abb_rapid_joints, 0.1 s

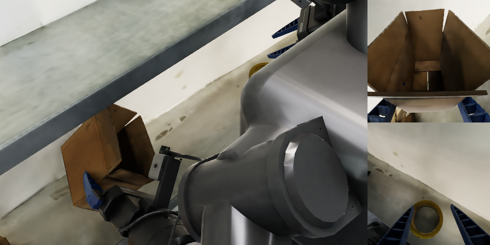R joints 21 -36 -30 -143 109 -71 66, 312 -268 126, 65 40 -65, 54 -84 1, 66. L joints 46 51 -25 -146 -75 31 44, 280 237 116, 96 -11 -25, -27 -62 -73, 82. Camera -123 416 788, 47 -43 -77, -67 -74 0
T_ROB_R: MoveAbsJ [21.4,-36.0,-30.4,-142.6,109.1,-70.7,66.2], vmax, fine, tool0;
T_ROB_R: g_MoveTo 65.9;
T_ROB_L: MoveAbsJ [45.6,51.3,-25.2,-146.2,-75.1,31.4,43.6], vmax, fine, tool0;
T_ROB_L: g_MoveTo 82.4;

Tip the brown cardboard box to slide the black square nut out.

T_ROB_R: MoveAbsJ [22.2,-39.8,-29.1,-142.6,107.0,-69.4,66.2], vmax, fine, tool0;
T_ROB_R: g_MoveTo 58.5;
T_ROB_L: MoveAbsJ [46.9,54.8,-20.1,-145.4,-71.0,26.7,33.3], vmax, fine, tool0;
T_ROB_L: g_MoveTo 75.3;
